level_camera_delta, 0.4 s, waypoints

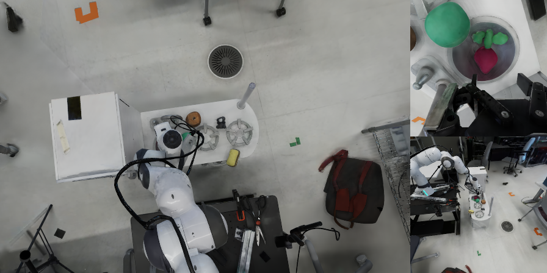R -199 1364 92, -22 98 -1, -37 -10 -92, 72. Camera 1439, -1 99 10, 100 1 0

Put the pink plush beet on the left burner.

R495605505503499499501
